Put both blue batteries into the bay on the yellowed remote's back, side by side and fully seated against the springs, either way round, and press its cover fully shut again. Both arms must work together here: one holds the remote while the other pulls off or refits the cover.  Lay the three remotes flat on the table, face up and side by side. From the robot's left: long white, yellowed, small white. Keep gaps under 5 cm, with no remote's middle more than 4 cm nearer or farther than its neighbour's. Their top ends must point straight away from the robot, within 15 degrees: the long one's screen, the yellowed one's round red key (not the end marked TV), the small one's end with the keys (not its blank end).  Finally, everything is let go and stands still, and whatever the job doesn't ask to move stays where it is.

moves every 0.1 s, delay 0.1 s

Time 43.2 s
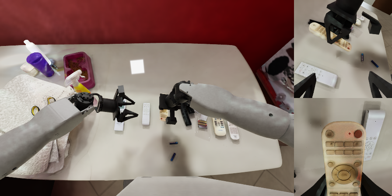C565 R517676321474596510404474501044e626612264 L484655309590544506523465409075e371604222 E500565

R506484504506501514490 L508500497488493486500
R504482504506501514490 L508500497488493486500
R504482506506500514490 L509501497488493486500
R504481507506500514490 L509500497488492486500
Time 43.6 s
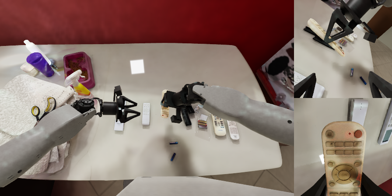C565 R518670323454587517411454498044e635609257 L487654309596526510523447419075e374608218 E500565

R505482506506501514490 L509499497488493486500
R504482505506501515490 L508500497488493486500e515518483
R504483505505501514490 L508500498488493486500e516519482
R505484506505501514490 L510501496487493485500
